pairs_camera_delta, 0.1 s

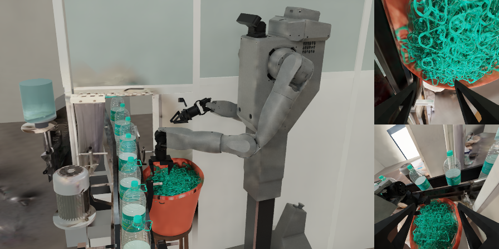R -75 -18 2094, -88 44 -18, -22 -4 98, 89. L -137 258 1981, -2 94 34, 98 -5 20, 79. Camera 1040, 0 -94 -34

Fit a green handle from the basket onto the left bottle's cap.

R: position x=+1 y=+2 z=+1 | L: position x=-6 y=+3 z=+8 rotation rx=-0.2 ry=+0.7 rz=-0.5 grip=-1
